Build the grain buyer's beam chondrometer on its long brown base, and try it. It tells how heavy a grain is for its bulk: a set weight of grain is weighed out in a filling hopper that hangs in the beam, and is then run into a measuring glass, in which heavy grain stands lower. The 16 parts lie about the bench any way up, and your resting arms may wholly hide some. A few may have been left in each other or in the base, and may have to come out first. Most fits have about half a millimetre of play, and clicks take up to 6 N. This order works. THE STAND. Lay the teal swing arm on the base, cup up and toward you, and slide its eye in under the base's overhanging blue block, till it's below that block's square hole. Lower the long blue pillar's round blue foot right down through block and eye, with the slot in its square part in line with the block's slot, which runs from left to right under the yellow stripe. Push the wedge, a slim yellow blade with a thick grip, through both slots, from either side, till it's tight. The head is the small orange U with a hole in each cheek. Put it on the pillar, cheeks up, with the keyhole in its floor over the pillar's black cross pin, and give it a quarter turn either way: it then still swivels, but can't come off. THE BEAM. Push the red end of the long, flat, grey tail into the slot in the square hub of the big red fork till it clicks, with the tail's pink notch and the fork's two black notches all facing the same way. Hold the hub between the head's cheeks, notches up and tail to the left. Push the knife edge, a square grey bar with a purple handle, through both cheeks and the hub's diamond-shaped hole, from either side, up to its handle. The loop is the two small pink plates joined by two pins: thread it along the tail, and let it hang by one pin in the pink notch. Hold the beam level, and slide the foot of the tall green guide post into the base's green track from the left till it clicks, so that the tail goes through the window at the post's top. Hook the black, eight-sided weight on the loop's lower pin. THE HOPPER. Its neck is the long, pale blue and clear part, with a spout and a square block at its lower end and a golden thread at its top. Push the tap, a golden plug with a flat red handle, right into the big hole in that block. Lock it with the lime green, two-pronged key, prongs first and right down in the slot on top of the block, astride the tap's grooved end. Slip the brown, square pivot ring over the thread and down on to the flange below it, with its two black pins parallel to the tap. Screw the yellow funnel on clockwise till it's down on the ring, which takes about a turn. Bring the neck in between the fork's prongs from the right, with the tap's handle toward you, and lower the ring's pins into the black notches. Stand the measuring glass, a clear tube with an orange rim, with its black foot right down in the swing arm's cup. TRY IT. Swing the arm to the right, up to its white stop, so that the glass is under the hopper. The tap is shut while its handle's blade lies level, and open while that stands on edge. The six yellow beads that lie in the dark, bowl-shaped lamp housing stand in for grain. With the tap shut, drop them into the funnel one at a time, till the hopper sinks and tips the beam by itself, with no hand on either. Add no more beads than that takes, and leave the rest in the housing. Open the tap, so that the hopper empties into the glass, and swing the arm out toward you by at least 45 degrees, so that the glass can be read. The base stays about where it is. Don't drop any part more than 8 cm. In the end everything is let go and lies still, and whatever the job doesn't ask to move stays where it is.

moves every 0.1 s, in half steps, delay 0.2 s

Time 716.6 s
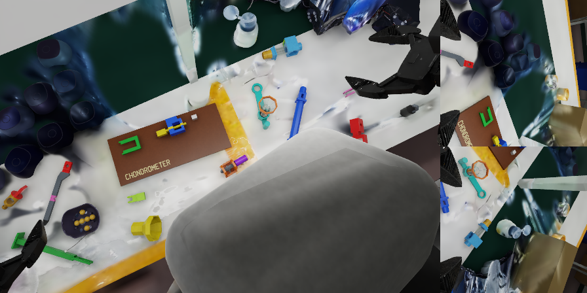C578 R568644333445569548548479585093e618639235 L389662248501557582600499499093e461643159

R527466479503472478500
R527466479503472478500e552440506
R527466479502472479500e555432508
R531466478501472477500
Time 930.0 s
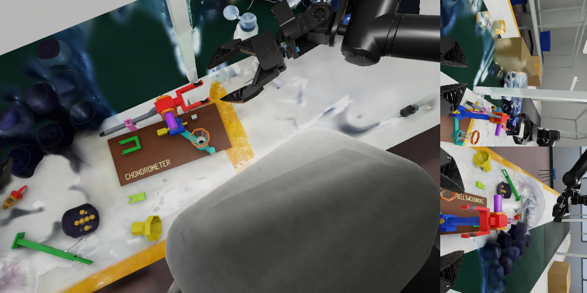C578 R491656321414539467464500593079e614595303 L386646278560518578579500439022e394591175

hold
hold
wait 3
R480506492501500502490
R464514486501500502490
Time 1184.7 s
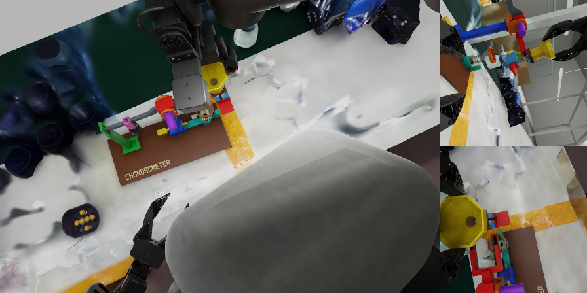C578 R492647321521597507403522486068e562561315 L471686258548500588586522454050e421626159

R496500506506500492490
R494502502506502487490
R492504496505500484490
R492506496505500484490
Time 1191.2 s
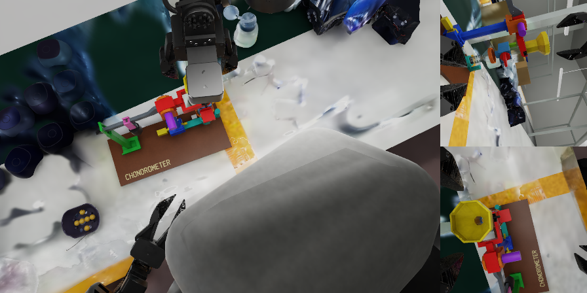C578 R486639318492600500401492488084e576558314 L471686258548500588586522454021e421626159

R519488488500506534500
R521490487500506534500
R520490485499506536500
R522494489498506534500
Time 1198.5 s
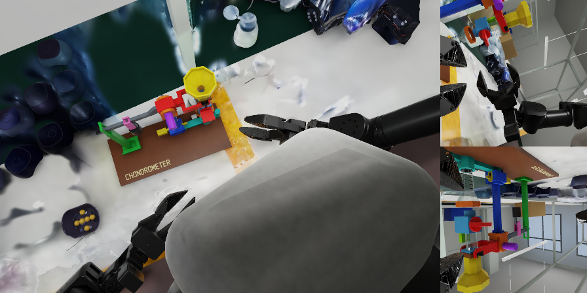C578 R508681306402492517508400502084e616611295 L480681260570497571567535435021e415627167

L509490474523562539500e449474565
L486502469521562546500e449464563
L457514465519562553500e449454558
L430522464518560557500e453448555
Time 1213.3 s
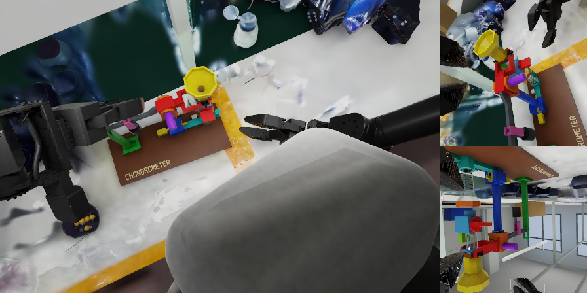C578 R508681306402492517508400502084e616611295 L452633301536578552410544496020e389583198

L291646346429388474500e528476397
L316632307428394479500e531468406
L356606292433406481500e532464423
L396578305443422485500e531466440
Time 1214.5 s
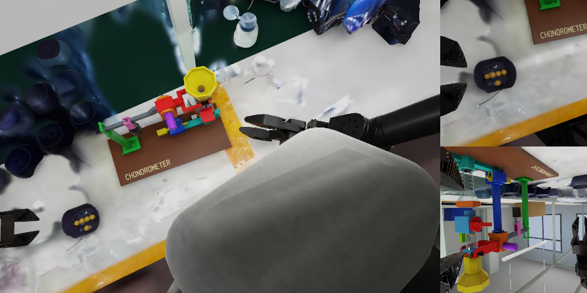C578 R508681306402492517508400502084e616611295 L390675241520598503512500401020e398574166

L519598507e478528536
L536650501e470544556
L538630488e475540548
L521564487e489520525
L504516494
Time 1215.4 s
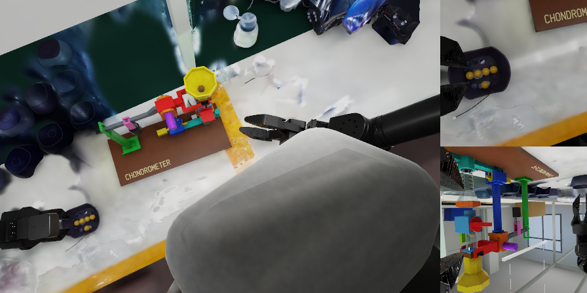C578 R508681306402492517508400502084e616611295 L395700241520598502512500401020e394581174

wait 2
L503522503e495510512
L514562504e489528531
L518574498e488534535
L515542493e493520519
L503512495
hold
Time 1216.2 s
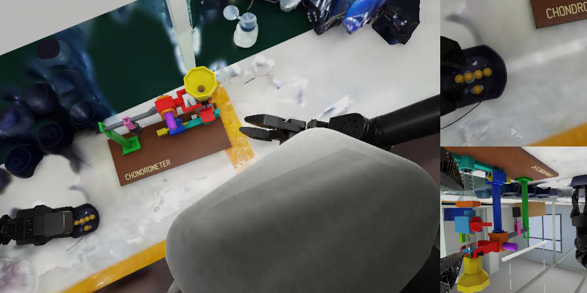C578 R508681306402492517508400502084e616611295 L397709242520598503512500401020e392585178

hold
hold
L500504500
L502506499
L503508501
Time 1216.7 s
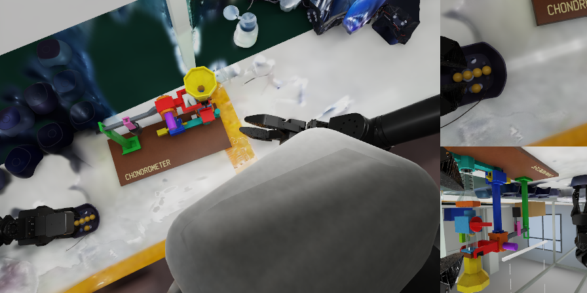C578 R508681306402492517508400502084e616611295 L397710241520598503512500401020e392585179

L502510499
L503510497
L503506497
L501506497
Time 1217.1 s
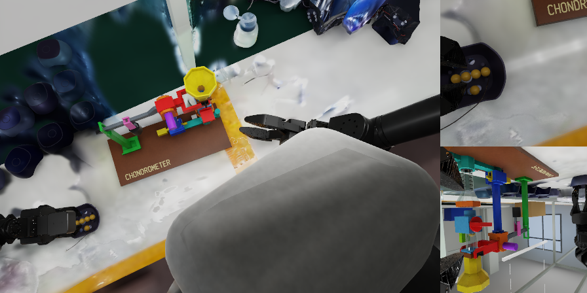C578 R508681306402492517508400502084e616611295 L398712242520598503512500401020e392586180

L502508499
L501510497
L503510497
L503510497
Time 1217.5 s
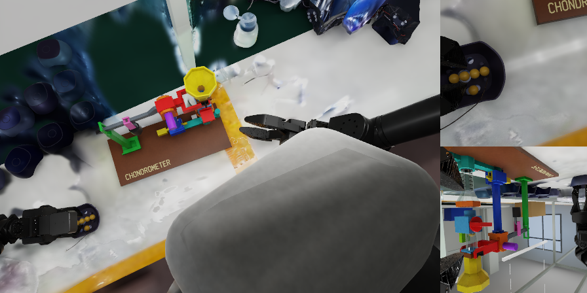C578 R508681306402492517508400502084e616611295 L398713242520598503512500401020e392587180

L501506497
hold
hold
hold
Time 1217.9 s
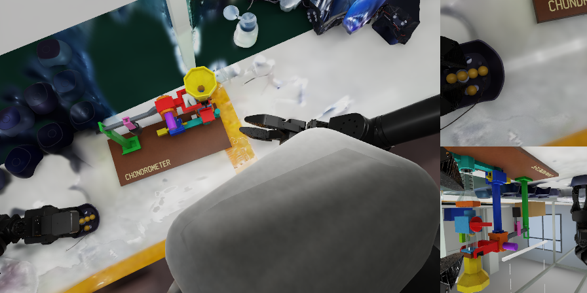C578 R508681306402492517508400502084e616611295 L398714242520598503512500401020e392587181

hold
L502502499500500500479
L502500499500500500479
L502500499500500500486
L500500500500500500486
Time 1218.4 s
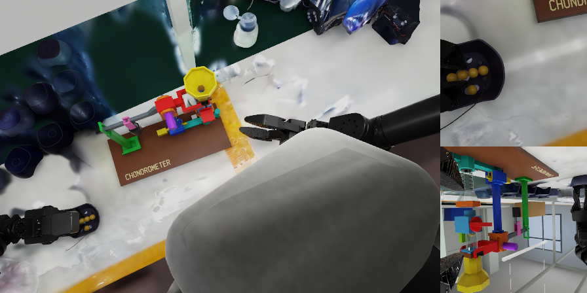C578 R508681306402492517508400502084e616611295 L398714241520598503512500401014e392587180

L500500500500500500486
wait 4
L494470500e504486486
L480414498e512460458
L473396502e516454451
L482440508e510474472
L496482506
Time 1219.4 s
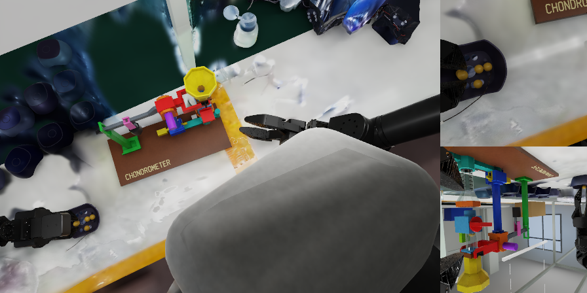C578 R508681306402492517508400502084e616611295 L396705240521598501512499401014e393584177

L501496502
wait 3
L515486529506508498490e499502504
L555450594522530497490e494508514
L611394670543562497490e489514531
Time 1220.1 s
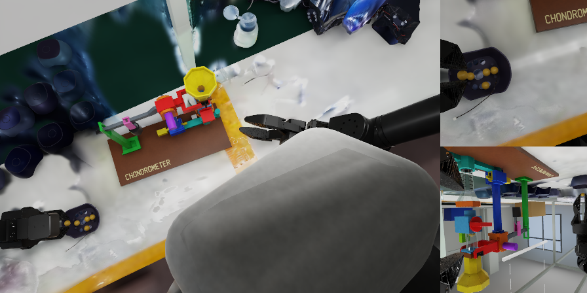C578 R508681306402492517508400502084e616611295 L395699241520598503512500401014e394581175

L664334710561588499490e485516545
L607384632540558502490e489510531
L623362608545566511490e491506537
L673308607565600527490e487502552
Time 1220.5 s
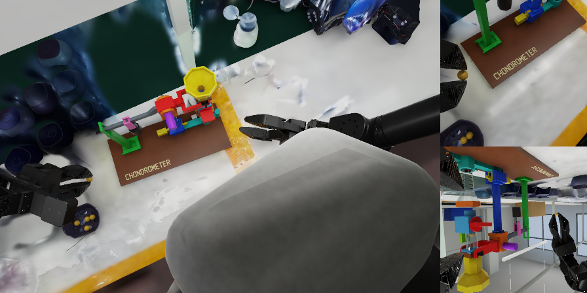C578 R508681306402492517508400502084e616611295 L418678272527594521470529409014e392583180

L633352575550572518490e490500541
L614366535547570529490e492494540
L632346512563594553490e490488556
L640338497573602563490e492478561
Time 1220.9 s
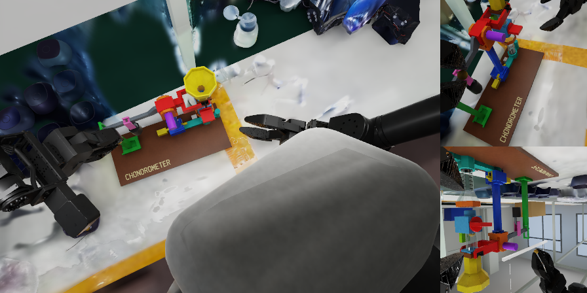C578 R508681306402492517508400502084e616611295 L444648288530588537425546452014e390583188

L593382483566582561490e497476549
L558420484552558551490e499478536
L532452490531532532490e499484523
L511480496513512515490e500492513
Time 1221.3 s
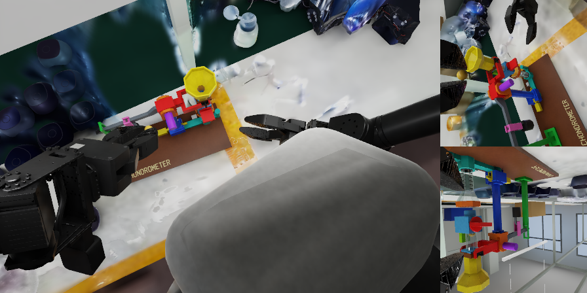C578 R508681306402492517508400502084e616611295 L466622286524578558404513523014e389580198

L503494501503504503490
hold
hold
hold
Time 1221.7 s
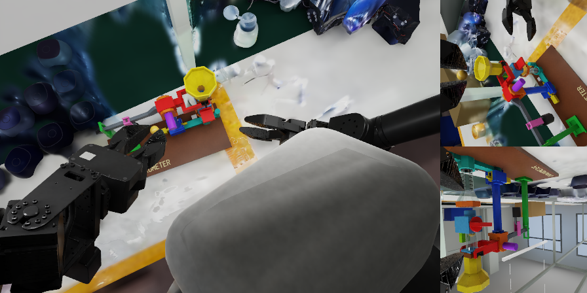C578 R508681306402492517508400502084e616611295 L469618285523575563406500533014e388578201

L504502511e500502513
L511512541501500497490e501510542
L520530576e505522580
L534554598497500497490e513536611
L549576606e525546624
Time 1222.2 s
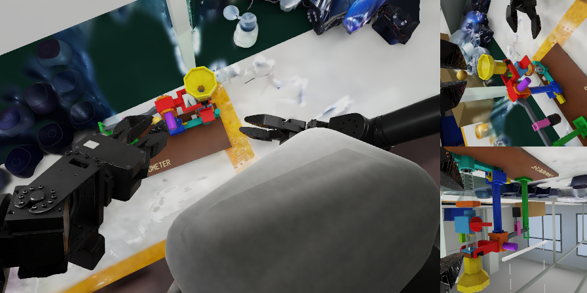C578 R508681306402492517508400502084e616611295 L470618289523574564406500534014e388579204

L561594598e536554621
L565598580e545556607
L560586556496500501490e543550583
L541558531e532532553
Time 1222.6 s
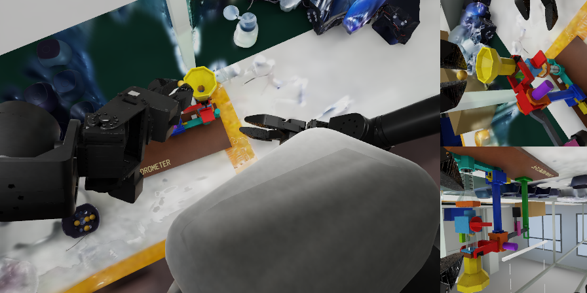C578 R508681306402492517508400502084e616611295 L479633313523573564406501533014e394588229

L520528508e514514523
L503508501
hold
hold
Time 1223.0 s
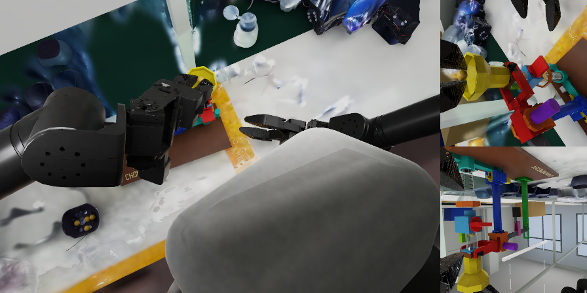C578 R508681306402492517508400502084e616611295 L486643319523574563406501533014e399594239

hold
L500502500499500503514
L500502500499500503507
L500500500500502500505
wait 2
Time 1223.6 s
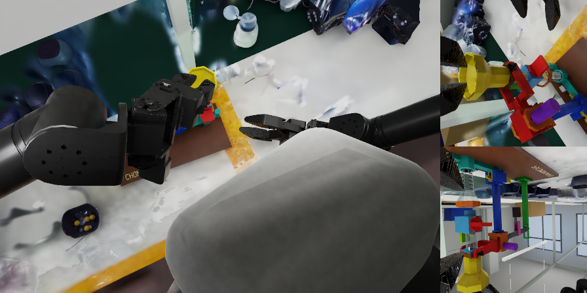C578 R508681306402492517508400502084e616611295 L486643319522574563406500533020e399594240

hold
hold
hold
hold
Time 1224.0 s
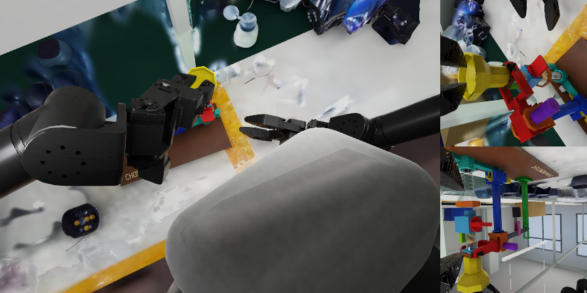C578 R508681306402492517508400502084e616611295 L486643319523574563406500534021e399593238

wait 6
L494490494e495494491
L475466474499498498500e479480467
L453436446e462462432
L440414423501500497500e454450401
L438408404e457446379
L446416396e469450371
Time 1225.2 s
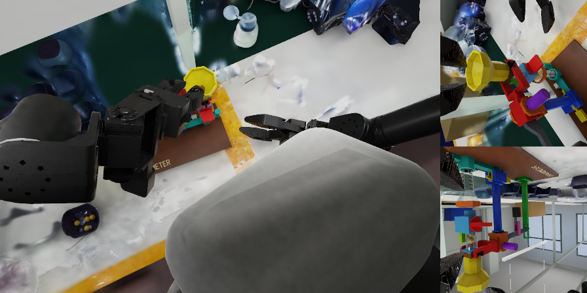C578 R508681306402492517508400502084e616611295 L480635311524575562406502534021e394589230

L459436398506500504500e482460378
L470458413504500505500e493472399
L484478442e498486435
L491490480e500494475
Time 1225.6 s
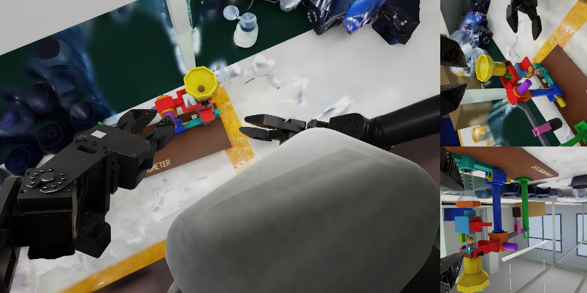C578 R508681306402492517508400502084e616611295 L471620290524574562406502534021e389580207

L498498494
hold
hold
hold
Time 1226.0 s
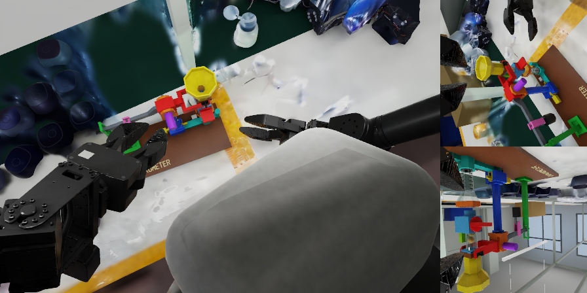C578 R508681306402492517508400502084e616611295 L469618285523574563406501534021e389579200

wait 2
L500508500494496496500e500502500
L493524504481480479500e499510492
L477546514466460458500e501518477
L450576522450438442500e502522461
L419610522438418436500e506522452
L379648509429402436500e508518445
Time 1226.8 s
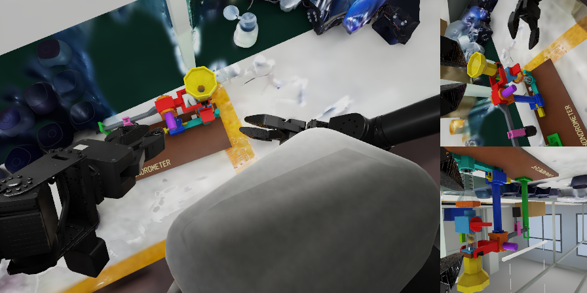C578 R508681306402492517508400502084e616611295 L467624287528579555404526513021e389581196

L342688479425390444500e510510440
L312720432424384459500e514502439
L302732372424386474500e515494443
L382640401455436489500e510494465
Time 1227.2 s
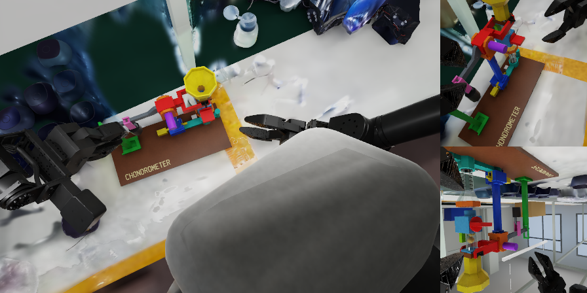C578 R508681306402492517508400502084e616611295 L440654287532588536444548433021e390583186

L393624377457444497500e510492472
L377632338449430499500e511488469
L373628312447432504500e511484469
L430572373468460504500e507488481
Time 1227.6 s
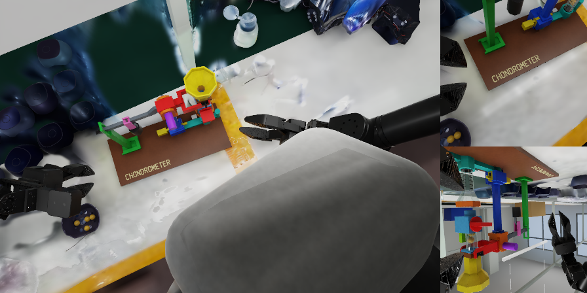C578 R508681306402492517508400502084e616611295 L412686264525595518496519402021e392582178

L474528445488486502500e504494492
L496506487
hold
hold
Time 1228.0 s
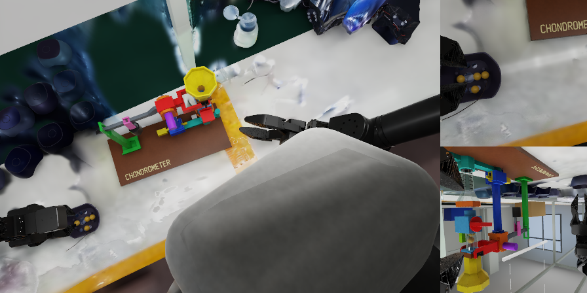C578 R508681306402492517508400502084e616611295 L399699243520598505521500402021e394580174

hold
L503522501e495510512
L511564503e489530531
L517574501e488538535
L515542493e493522519
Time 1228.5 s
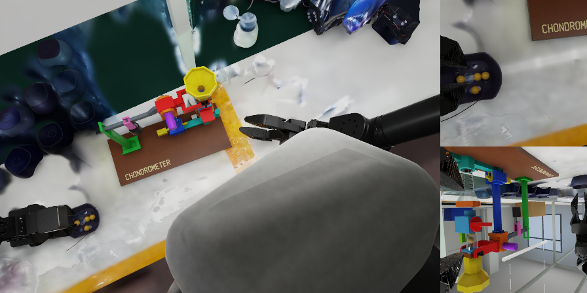C578 R508681306402492517508400502084e616611295 L399703244520598505521501402021e394581175

L503512495
hold
hold
hold
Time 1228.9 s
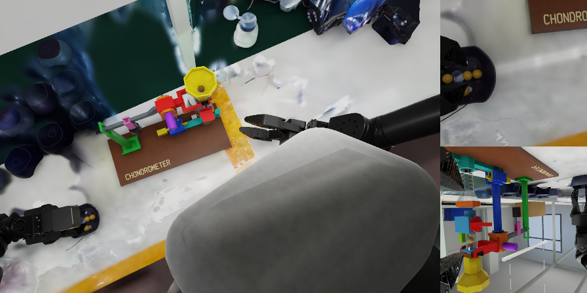C578 R508681306402492517508400502084e616611295 L401710243521598504521500402021e392585179

hold
L501504502
L503506501
L504508501
L502510499
L502510499
L501506497
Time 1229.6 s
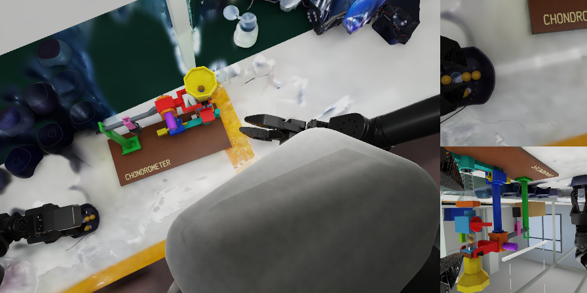C578 R508681306402492517508400502084e616611295 L401711243520598505521500402021e392586179

L501506497
L501508497
L504510499
L504510499
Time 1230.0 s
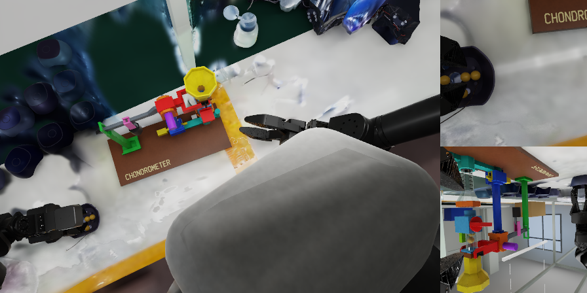C578 R508681306402492517508400502084e616611295 L401712243520598505521500402021e392586180

L501510497
L501508497
L501504497
hold
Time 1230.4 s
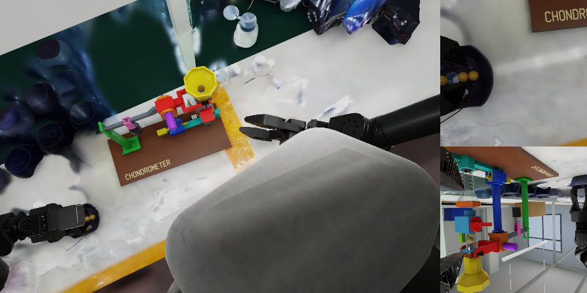C578 R508681306402492517508400502084e616611295 L402714244520598505521500402021e392587181

hold
hold
L499502498500500500479
L500500500500500500479
L502500499500500500486
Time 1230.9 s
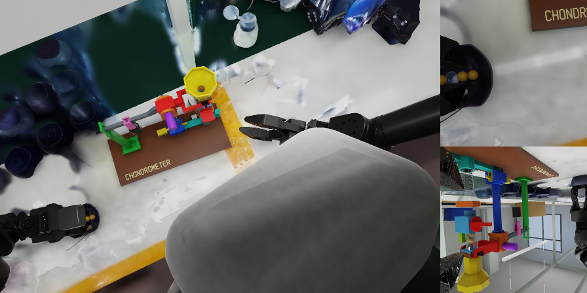C578 R508681306402492517508400502084e616611295 L402714243520598505521500402017e392587181

L502500499500500500486
L500500500500500500486
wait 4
L494470500e504484486
L482414497e512456458
L477396501e516450451
L483440507e510472472
